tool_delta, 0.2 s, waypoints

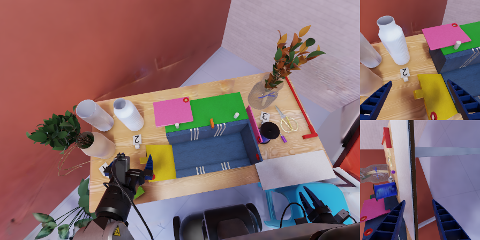R 525 889 -19, -13 45 88, 7 89 -45, 50. L -201 648 106, 7 58 81, 100 -1 -8, 102. Camera 895, -5 93 37, 100 5 0

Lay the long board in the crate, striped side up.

R499495512500499501499
